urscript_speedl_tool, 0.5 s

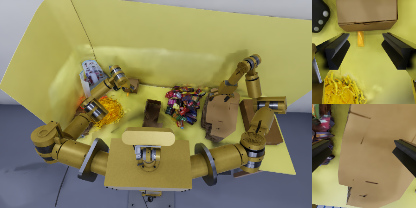R 445 1033 605, -3 100 5, 100 3 -2, 91. L -207 1119 748, 5 96 27, 98 0 -18, 52. Camera 1198, 1 87 49, 100 -1 0

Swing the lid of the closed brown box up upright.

speedl(in_tool([0.000, 0.000, 0.000, 0.00, 0.00, 0.00]), a=5) # right
rq_move(0) # right
speedl(in_tool([0.003, -0.012, 0.043, 0.00, -0.11, 0.02]), a=5) # left
rq_move(239) # left
